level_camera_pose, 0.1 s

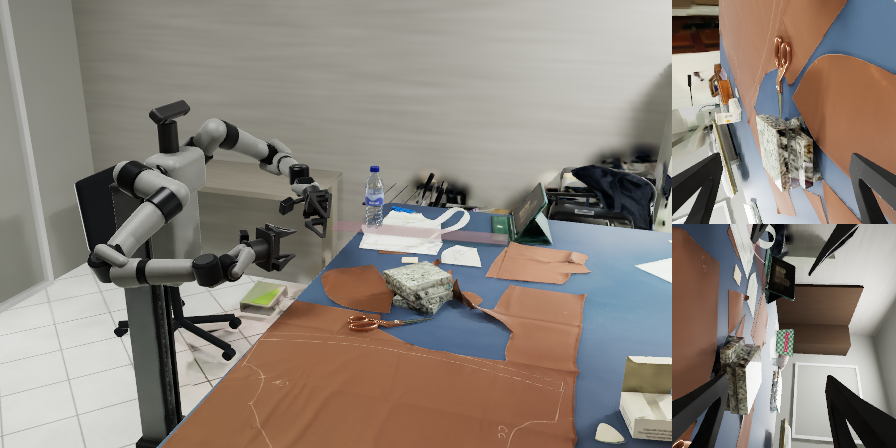R -116 619 1546, 75 8 65, 6 -100 4, 64. L -34 628 1712, 31 47 -83, -16 88 45, 80. Base. Camera 793, 0 34 94, 100 0 0
R471655637575508565506400504064 L492657678531547417484588545080 B500500500

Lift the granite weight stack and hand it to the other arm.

R471655637576508565506400504064 L492657678531547417484588544080 B508495505
